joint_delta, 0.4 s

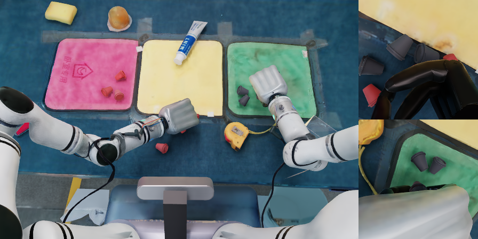R joints 49 -90 -2 -85 -40 65 -55, 452 -240 51, 16 5 -99, 93 33 16, 26, tips -9 96 122, -22 118 147, -26 80 93, -40 82 78, -56 82 70. L joints -61 -102 -5 -82 56 40 64, 357 3 18, 0 -1 -100, 42 -91 1, 27, tips 12 96 122, 31 119 144, 28 79 83, 42 83 73, 66 79 80. Camera -3 -16 874, 41 2 -91, 2 -100 -2

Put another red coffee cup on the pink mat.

R486455492568476483525517t500500500i500501500 L488550494428450511536485t500500500i500500500
